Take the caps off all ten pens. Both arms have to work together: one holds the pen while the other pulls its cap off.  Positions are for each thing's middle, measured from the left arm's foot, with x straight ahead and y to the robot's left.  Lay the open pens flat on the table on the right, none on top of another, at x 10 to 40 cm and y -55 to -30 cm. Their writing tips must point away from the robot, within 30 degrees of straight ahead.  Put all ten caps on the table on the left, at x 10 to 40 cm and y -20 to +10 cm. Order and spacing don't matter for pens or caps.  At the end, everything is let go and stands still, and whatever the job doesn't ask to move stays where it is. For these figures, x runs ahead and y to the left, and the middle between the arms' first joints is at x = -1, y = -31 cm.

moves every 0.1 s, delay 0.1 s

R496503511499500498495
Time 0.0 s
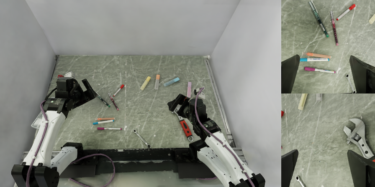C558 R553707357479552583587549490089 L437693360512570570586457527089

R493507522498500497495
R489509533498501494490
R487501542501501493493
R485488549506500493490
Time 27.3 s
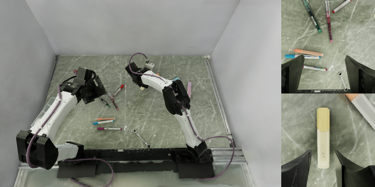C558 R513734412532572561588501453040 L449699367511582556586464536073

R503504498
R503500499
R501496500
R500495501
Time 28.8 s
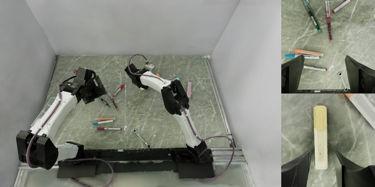C558 R513735411535572560587499451040 L449699367511582556586464536073

R497519498
R498519497
R499520496
R500520495
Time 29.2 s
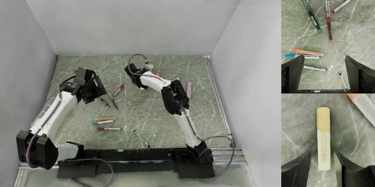C558 R513735412534571561587501451040 L449699367511582556586464536073

R500520495
R500520495
R500518495499499499460 L492498499498499500500
R500513496499499499460 L483496499497499500500
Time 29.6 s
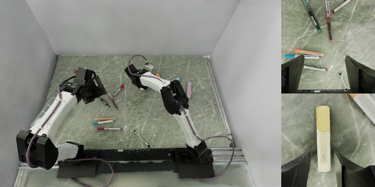C558 R513738412534572561587500451035 L449699367511582556586464536073

R499489498500500500472 L475493498495499501494
R500473498499499501478 L470492496493500501494
R500458498498499501478 L472493493491502501500
R499458499499499502478 L482497491492503500500
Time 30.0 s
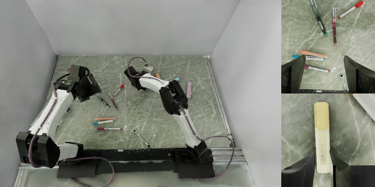C558 R513739411536571561587498451023 L441697368508583555585465541068

R497444501 L488501494491504500500
R498437501501499503490 L493504498490504500500
R499436500501499503490 L494504501490503500500
R495444488502495504490 L507510506489502501494
